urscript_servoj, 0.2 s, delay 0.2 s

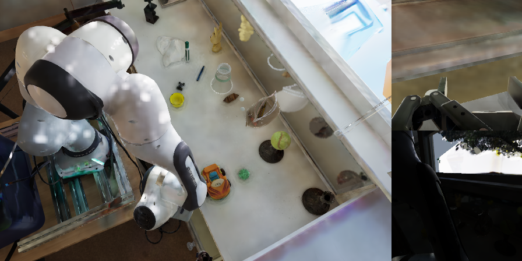R joints -25 28 -27 -144 89 139 -130, 280 -283 -104, 43 23 -87, 0 97 26, 79. Camera 236 -462 877, 17 37 -91, 91 -42 0
servoj([-0.4412, 0.4924, -0.4680, -2.5218, 1.5552, 2.4298, -2.2610])
rq_move(28)

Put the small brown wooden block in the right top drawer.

servoj([-0.4341, 0.4290, -0.5074, -2.5521, 1.4760, 2.4311, -2.2163])
rq_move(29)
